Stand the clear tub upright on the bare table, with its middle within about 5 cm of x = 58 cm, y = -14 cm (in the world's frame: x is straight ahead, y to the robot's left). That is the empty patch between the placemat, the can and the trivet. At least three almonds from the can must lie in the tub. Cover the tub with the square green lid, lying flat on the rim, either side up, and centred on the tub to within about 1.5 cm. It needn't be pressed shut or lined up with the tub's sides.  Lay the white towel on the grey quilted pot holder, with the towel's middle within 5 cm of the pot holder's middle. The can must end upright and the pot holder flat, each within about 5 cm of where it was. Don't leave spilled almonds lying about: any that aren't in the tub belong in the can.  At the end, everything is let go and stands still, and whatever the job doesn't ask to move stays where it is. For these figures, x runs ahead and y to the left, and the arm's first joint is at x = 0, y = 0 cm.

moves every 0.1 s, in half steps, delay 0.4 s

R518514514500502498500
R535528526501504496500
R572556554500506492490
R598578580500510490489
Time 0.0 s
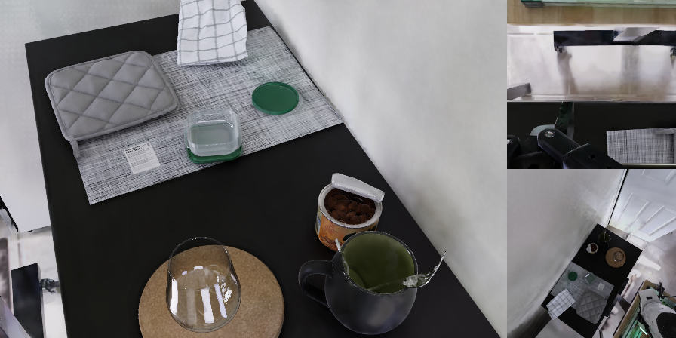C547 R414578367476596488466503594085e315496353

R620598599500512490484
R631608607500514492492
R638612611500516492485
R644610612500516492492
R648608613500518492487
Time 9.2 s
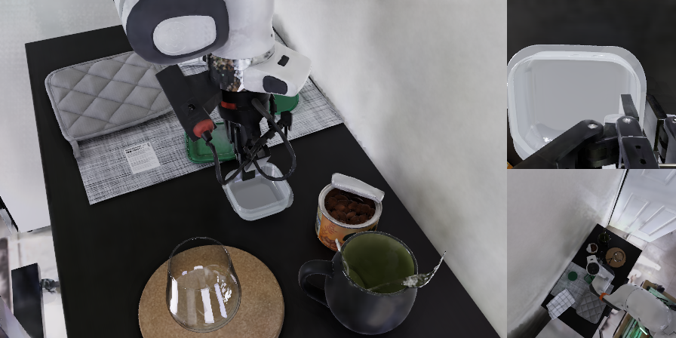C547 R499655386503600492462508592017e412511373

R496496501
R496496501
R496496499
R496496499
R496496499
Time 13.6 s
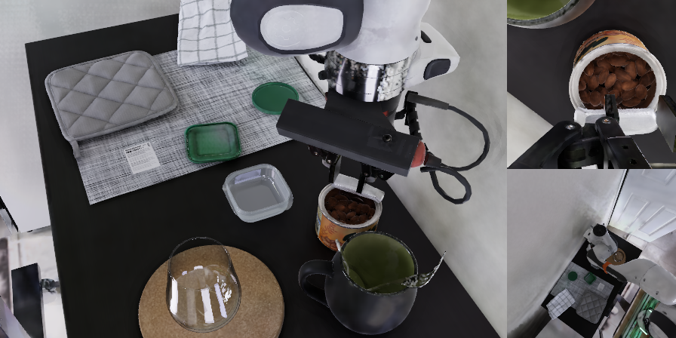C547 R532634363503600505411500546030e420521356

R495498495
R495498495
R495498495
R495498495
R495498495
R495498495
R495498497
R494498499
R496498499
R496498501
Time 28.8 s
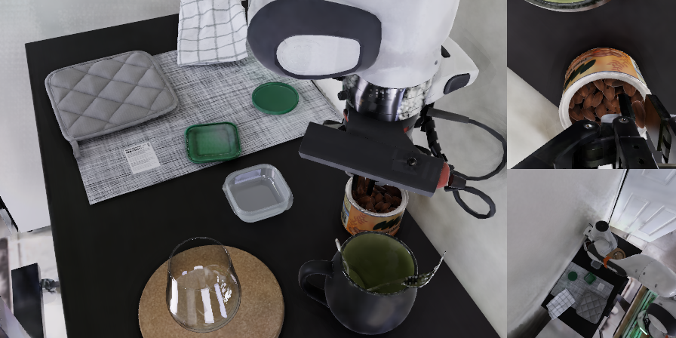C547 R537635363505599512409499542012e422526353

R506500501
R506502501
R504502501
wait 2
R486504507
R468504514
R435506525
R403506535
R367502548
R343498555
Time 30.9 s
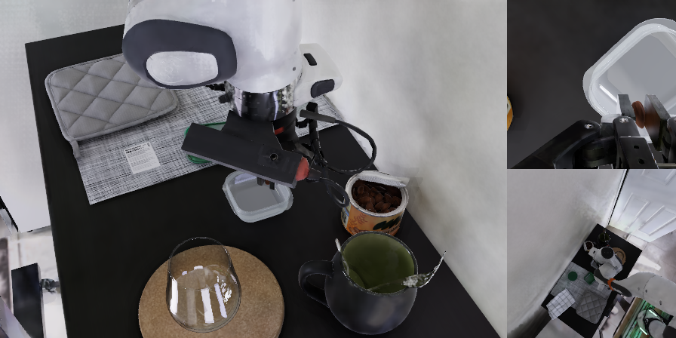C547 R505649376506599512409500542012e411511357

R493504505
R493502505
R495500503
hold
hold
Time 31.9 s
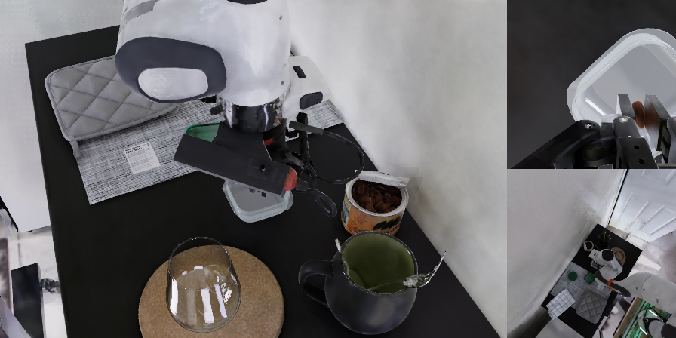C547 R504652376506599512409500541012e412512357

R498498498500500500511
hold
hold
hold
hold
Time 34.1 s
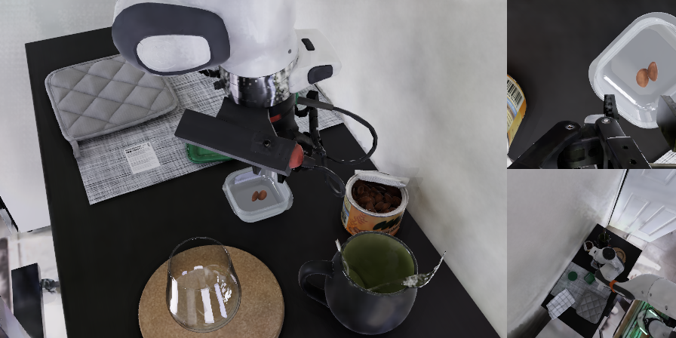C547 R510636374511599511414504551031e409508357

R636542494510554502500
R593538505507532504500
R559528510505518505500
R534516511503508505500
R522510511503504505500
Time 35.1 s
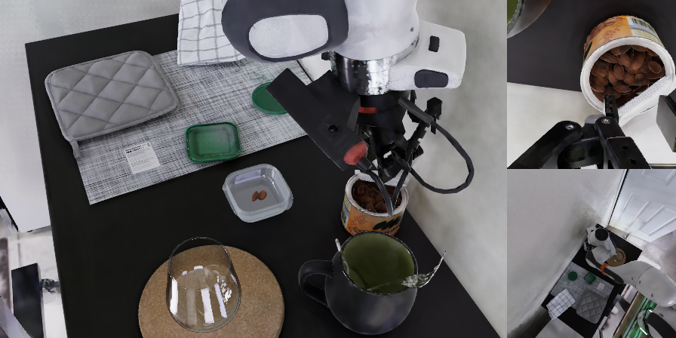C547 R541632367520598508454502589031e420521359

R507498497
R501496496
R499496496
R496498499
R496498499
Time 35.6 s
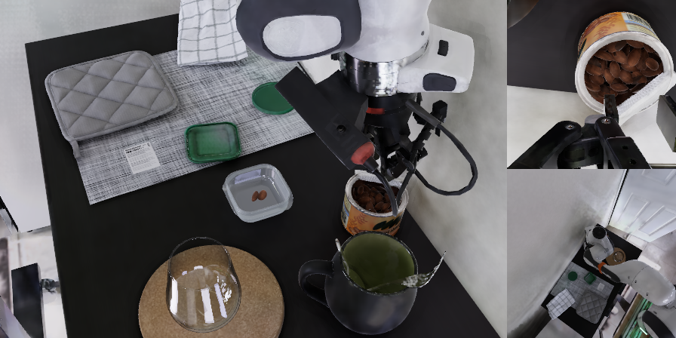C547 R543633368518598509455500589031e422523361

R496498499
R496498501
R496498501
R496498499
R496500499
R496498499
R492500500498486500500
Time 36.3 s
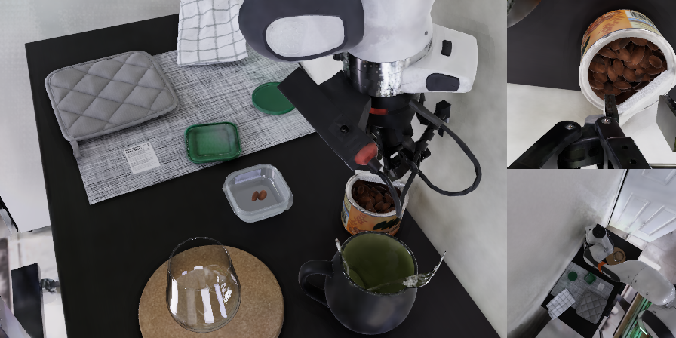C547 R544633368518598509454500589031e422524360

R488502499496474499500
R482504500492452498500
R475506501488434499500
R471506500484420499500
R468506497482412498500
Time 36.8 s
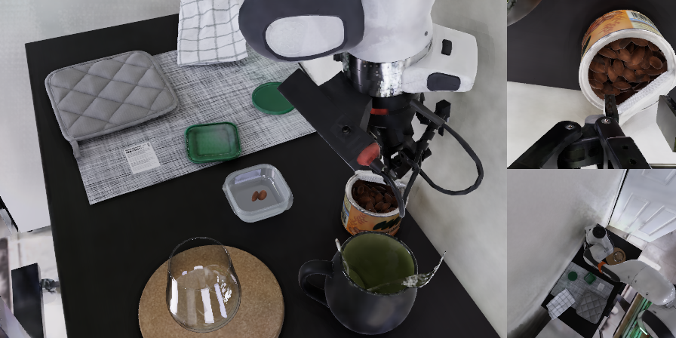C547 R543633368518598509449501586031e422524360

R468506497480408498500
R466506497480406498500
R466504497480408498500
R466502497480412496500
R470498498484428497500
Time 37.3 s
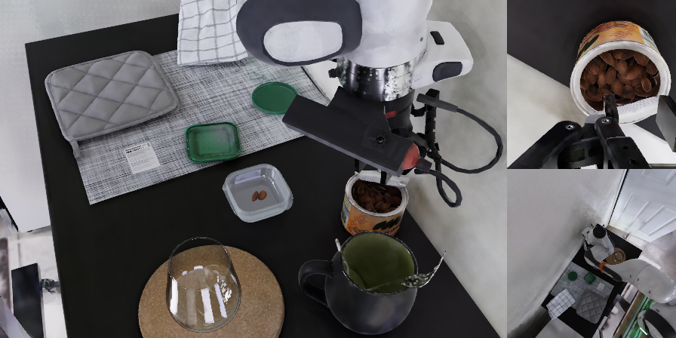C547 R540635368514599509415507552031e422523358

R474496499486444497500
R482494498490464498500
R486494499492480498500
R490492500494490499500
R492492500496494499500
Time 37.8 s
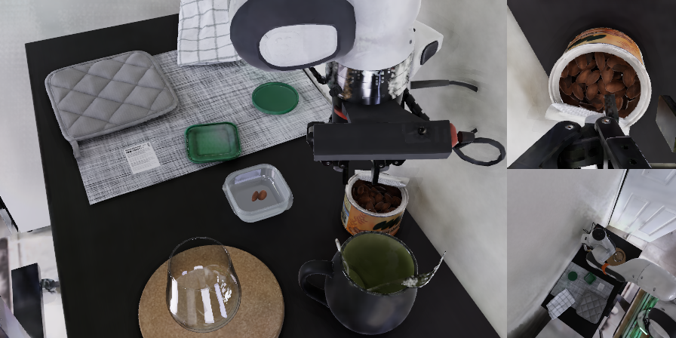C547 R536637368511599507401511503031e421523355

R492492500
R492492500
R492494498
R494496499
R496498499
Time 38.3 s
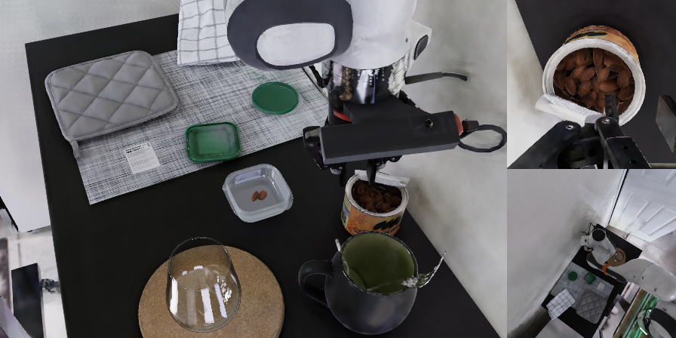C547 R535637368511599506401511495031e420522354

hold
hold
hold
R504502501
R504500501
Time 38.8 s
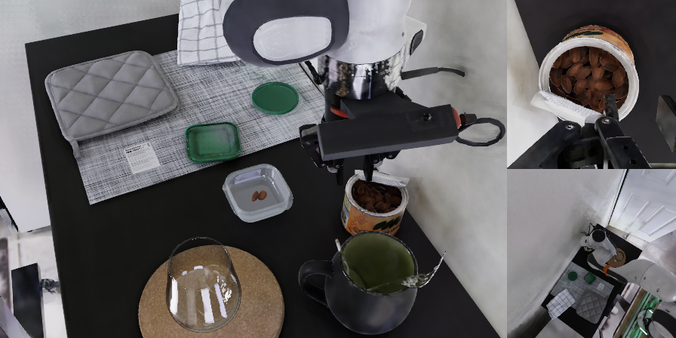C547 R534636367511599505401511493031e419521354

R504500501
R504500501
R504500501
R504500501
R504514501
R504526501
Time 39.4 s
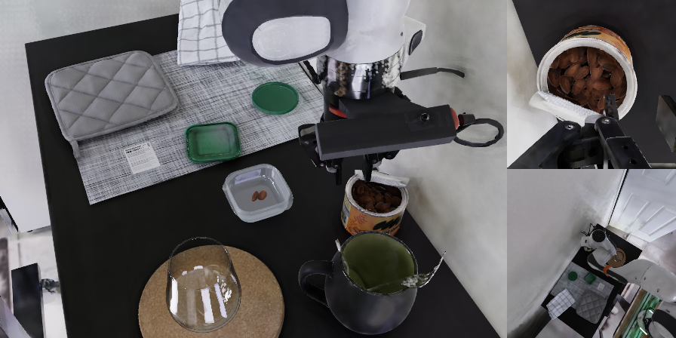C547 R534636367511599505401511494031e419521354

R504540501
R504552499
R506558499
R507558497
R509550496
R509542494
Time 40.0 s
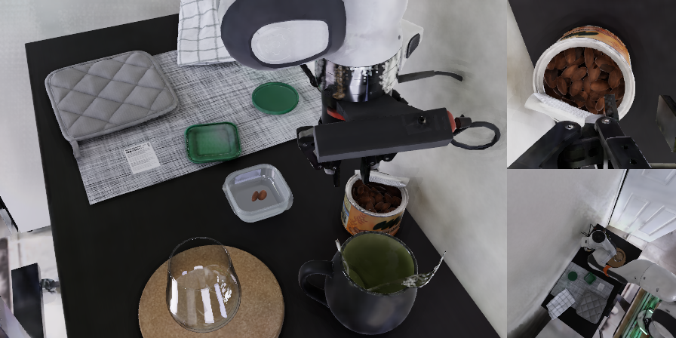C547 R533639368510599505401511494031e420522353

R512528492
R512520492
R512514492
R512512492
R511512494
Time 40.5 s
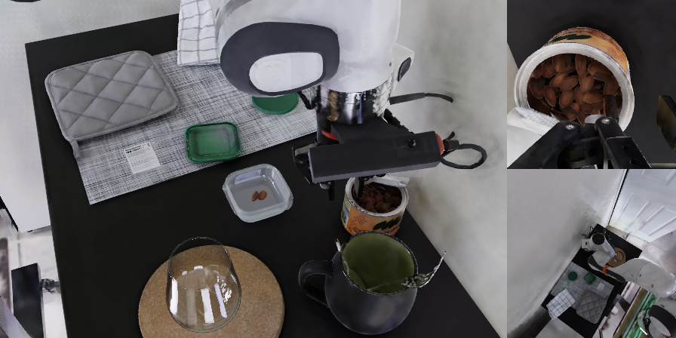C547 R532646368510599505401511494031e422525353

R511512494
R511510494498500498469
R511508498498500498469
R508504500498500500472
R505502503500500500481
R504500503500500500488
R502500500500500500488
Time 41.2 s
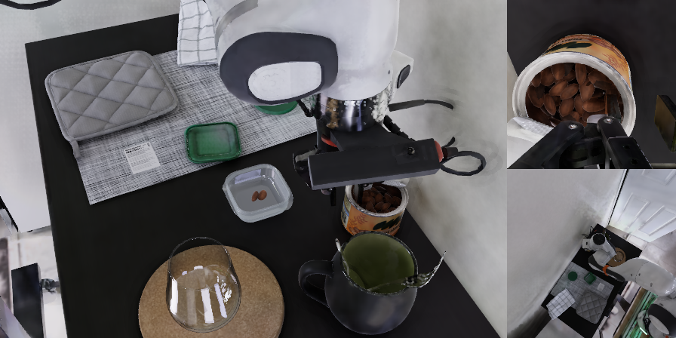C547 R533647367511599505401512494019e422526353

R500500500500500500488
hold
hold
R491494496
R482486490
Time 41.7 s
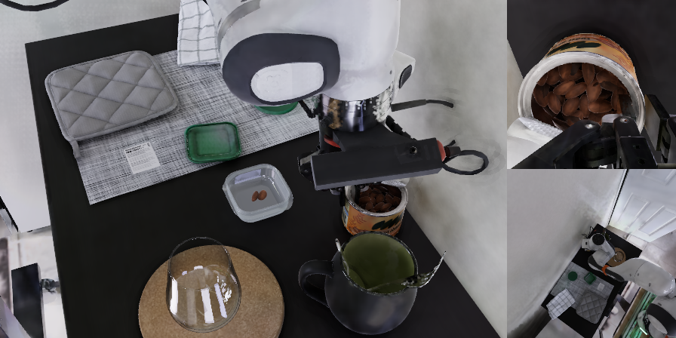C547 R534647367512599504401512494011e422526353

R467486483
R452486476
R439488471
R430488471
R435494478
R444500486
R455500493
R460500496
R464500497
R466500497
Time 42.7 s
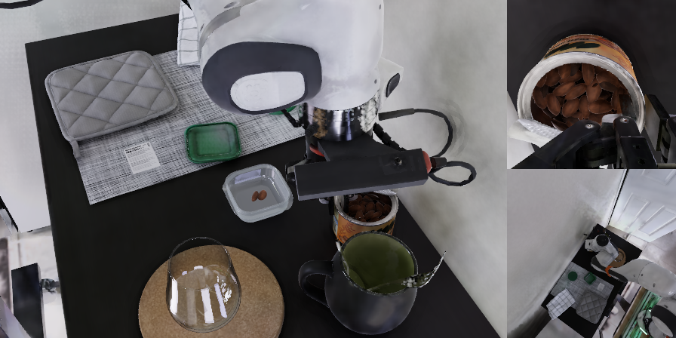C547 R529647363513599504401513496011e420523352

R466500495
R466500495
R468500495502496502520
R474500499502496502520
R483500503502498502519
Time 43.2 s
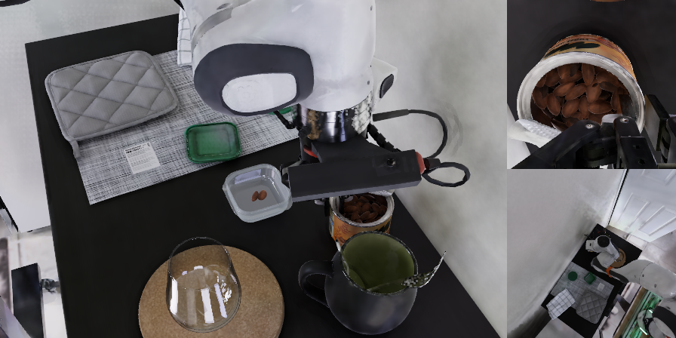C547 R528647363513599504401513496011e419521351

R494496507502498500511
R504492509
R509492508
R507494504
R506498501
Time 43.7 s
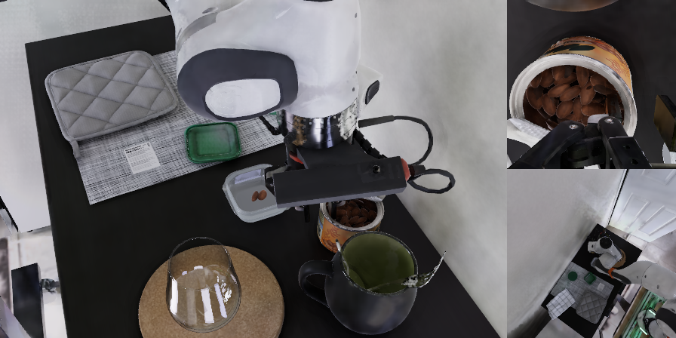C547 R523648362511599504401511494031e418519351

R504500499
R504502501
R504502501
R504502503
R504502501
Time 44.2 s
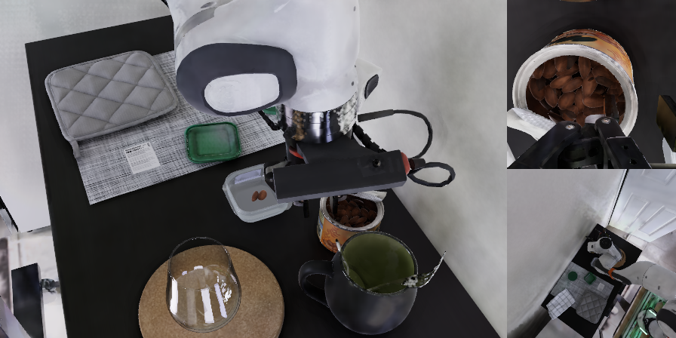C547 R523647362512599504401512494031e417519351

R504502501
R504502501
R504502501
R504502501
R504480501500502500494
R504458501500502500494
R511444498501524504500
R513434495504544509500
R518444492503566513500
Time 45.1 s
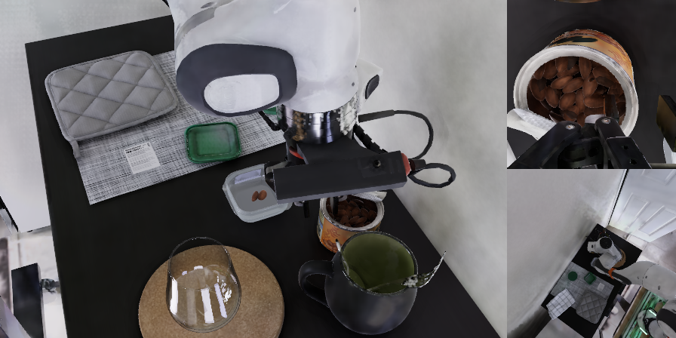C547 R524647363512599505401512494029e417519351

R524460493503578517500
R524476493503580517500
R528486494503580517500
R526496493501566515500
R522504492499552512500
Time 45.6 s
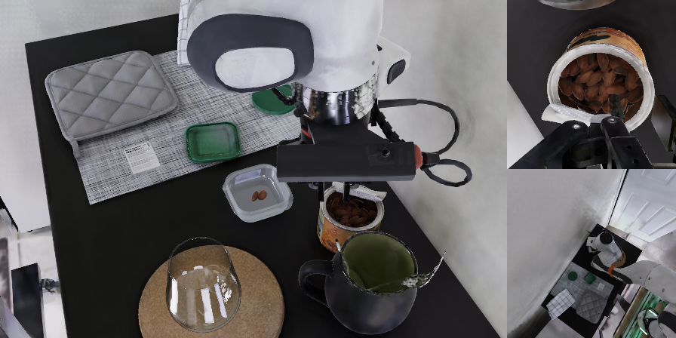C547 R528637362511599506402509519024e417518352

R514508493498534508500
R508510493497522505500
R504508493495514505500
R501506494495510505500
R499504494495508505500
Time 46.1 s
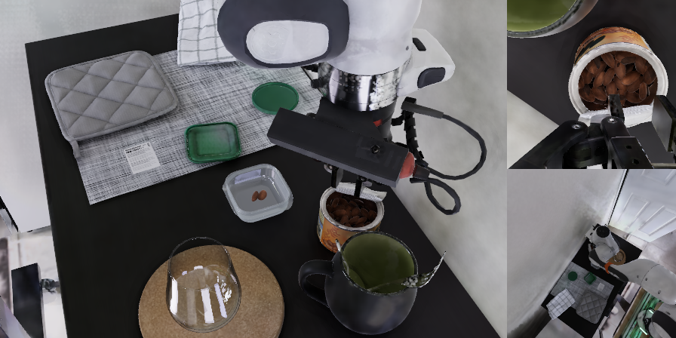C547 R532634362507600507415502553024e419520355

R499504494495508505500
R499502494495506505500
R501502496497504504500
hold
R501502496
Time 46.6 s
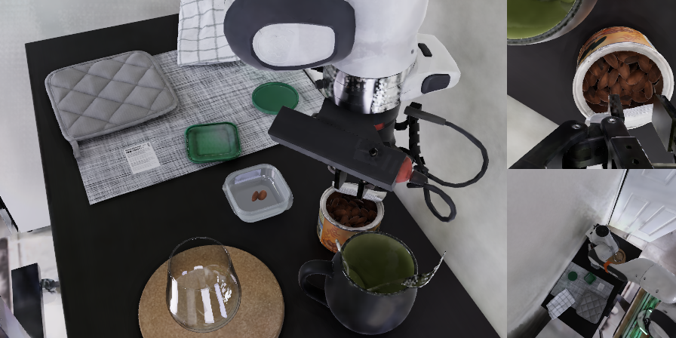C547 R532635362506600506418501557024e420521355

R499502496
hold
hold
hold
hold
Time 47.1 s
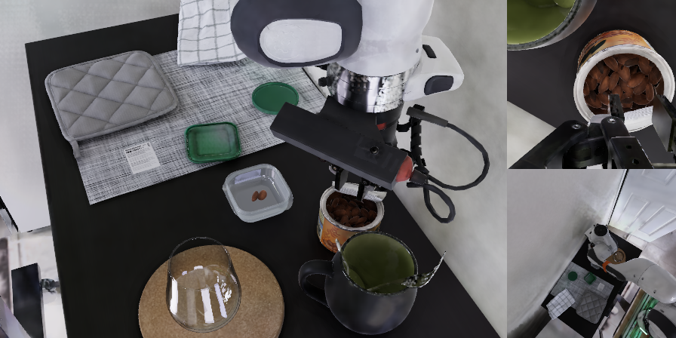C547 R533635361504600505419501558024e420522356

R500516502
R499534504
R501548504
R503556505
R509558504
R514556501497500493500
R515552499497500493500
R515548499497500493500
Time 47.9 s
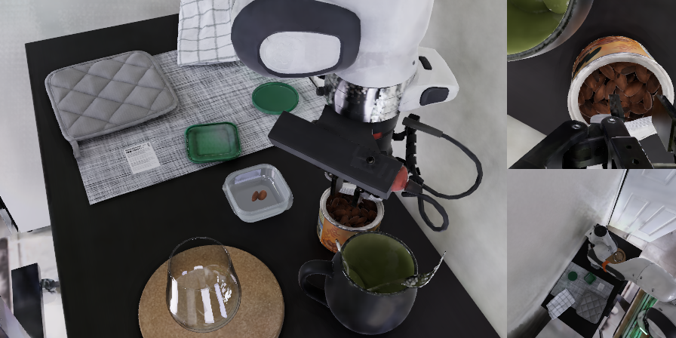C547 R531641362502600506419498558024e422524356

R513540499497500493500
R515534499497500493500
R515520499497500493500
R515512499497500493500
R513508499497500493500
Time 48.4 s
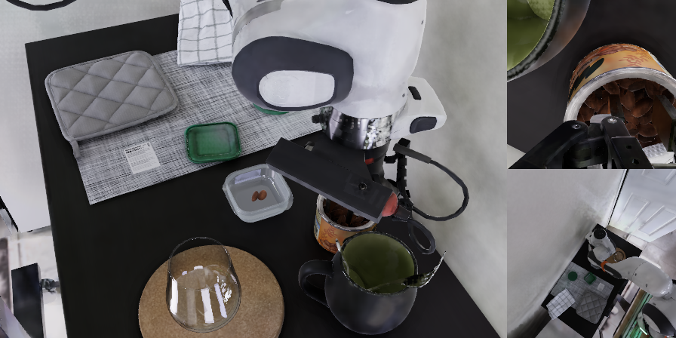C547 R531650362502600506419498558024e424528356

R513510499
R513510499
R513510499
R509508498
R504508499
R500508498
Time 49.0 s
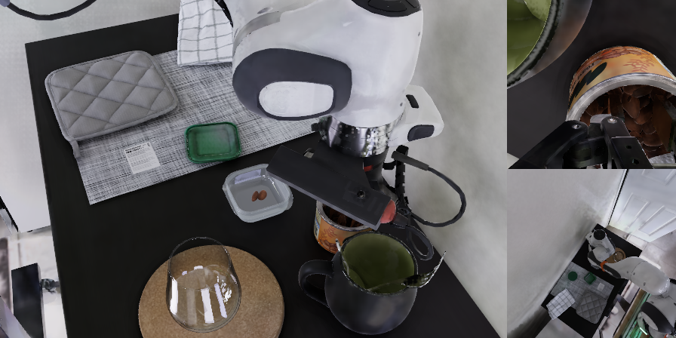C547 R532652362503600505419499558024e425529356

R498508500
R496506499
R496506499
R496506499
R496506499
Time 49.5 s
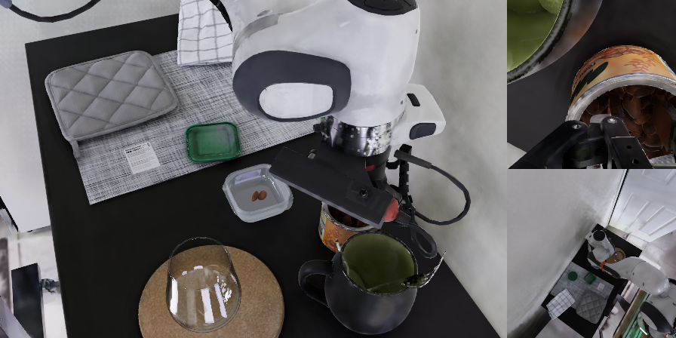C547 R533652362505600504419502558024e425530356

R494506499
R496506499
R494506499
R494504499502500502475
R494504499502500502475
R494504501502500502478
R491504502502500502486
R491504502502500502490
R491504502502500502490
R491504502502500502490
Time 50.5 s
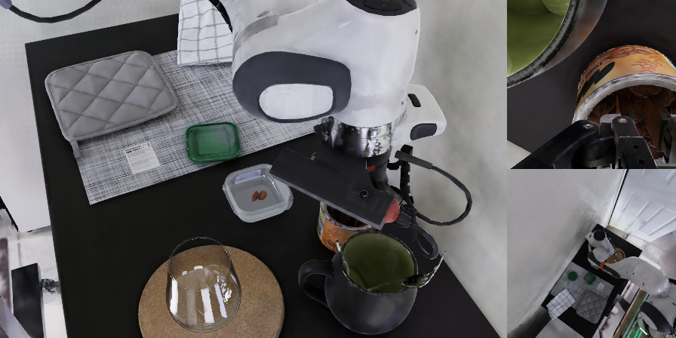C547 R534652361506600504419502558010e425530356

R491504502
R491504502
R491504502
R491504502
R491504502
R491504502
R491504502
R491504502
R491504502
R491504502
R491504502
R491504502
R493482503
R496462501
R496438501
R498414502
R498398502
R496390501
R491408502
R489432506
R486452507503500505490
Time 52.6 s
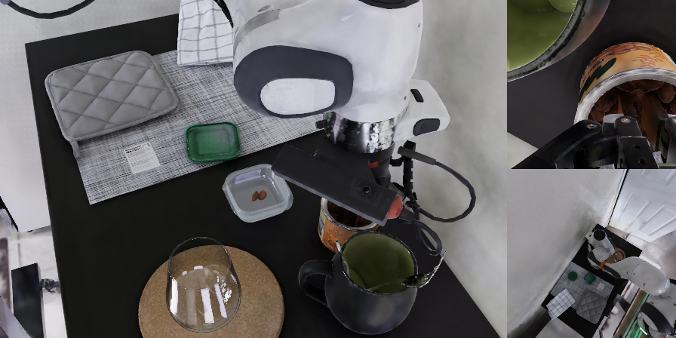C547 R535648361507600504419503558010e424528356

R486464507503500505490
R486466507503500505490
R488466508503500505490
R490466508
R492472509
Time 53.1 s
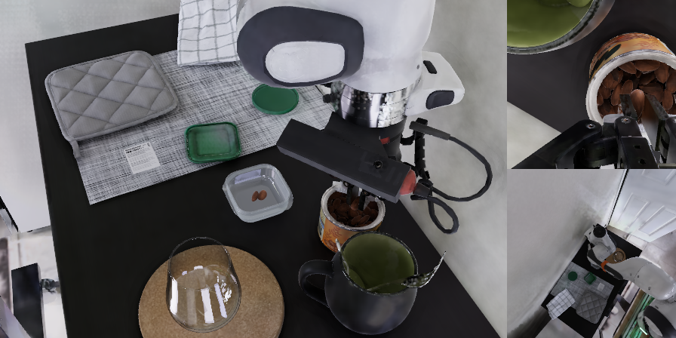C547 R535640360507600503419504558010e422525357

R495482505
R495494503
R496504501
R498508500
R498508502
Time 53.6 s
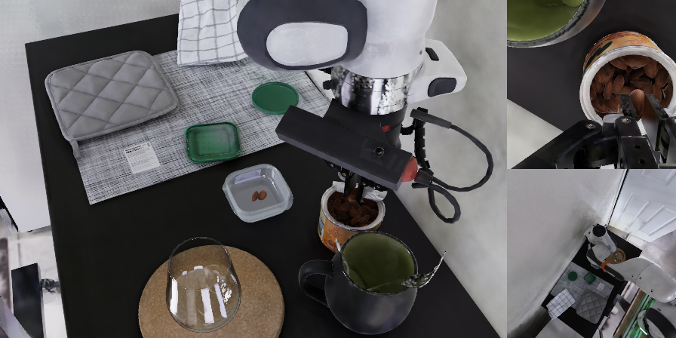C547 R534636361505600503418502558010e421523357

R500506502
R502504502
R504502501
R504502499
R504502499
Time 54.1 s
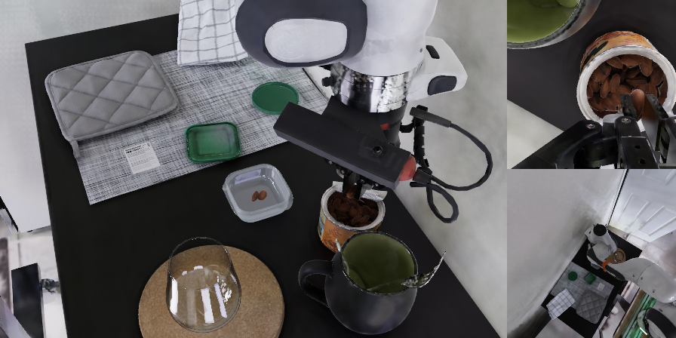C547 R533636361504600504419501559010e421522357

R504502499
R504502499
R488502508
R472504517
R442504533
R415500545
R386494558
R364490565
R358502562
R361514559
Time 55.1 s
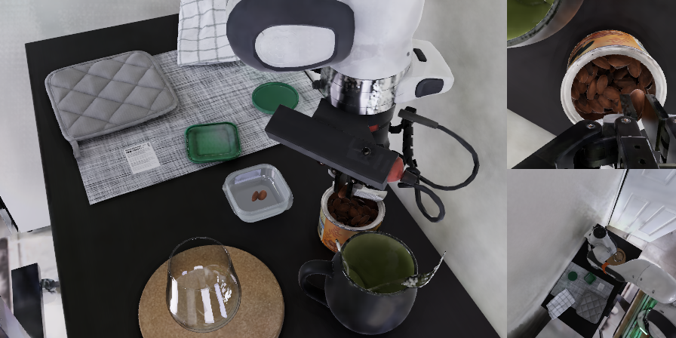C547 R529639365504600505418500557010e419519357

R389538542
R417558525
R451558510
R476554499
R495534495
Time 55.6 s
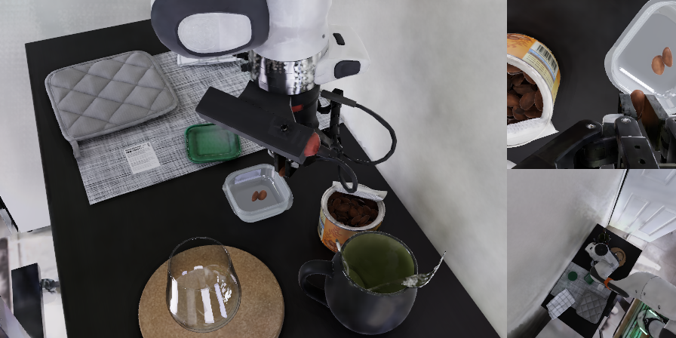C547 R508643378504600506417500556010e412510360

R504520493
R508508493
R508502493
R508502493
R508502493
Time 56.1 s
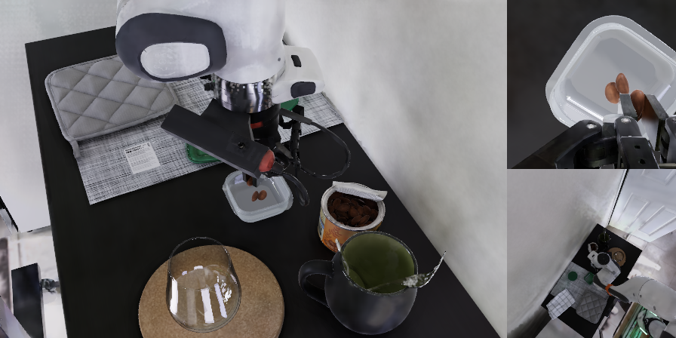C547 R501651380503600507418499557010e411510361

R505502495
R505502497
hold
hold
hold
